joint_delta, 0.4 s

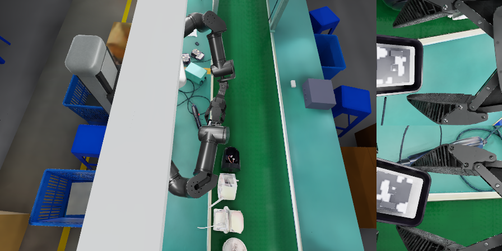R joints 105 -132 -94 -129 -56 62 20, 327 -33 199, 1 44 -90, 100 -1 0, 83. L joints 78 136 48 -111 57 4 -28, 333 4 199, -18 -69 -70, -97 25 0, 65. Camera 214 -514 1368, -3 39 -92, 100 7 0

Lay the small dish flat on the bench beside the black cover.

R477530486474483509520510 L496479492508487487480458
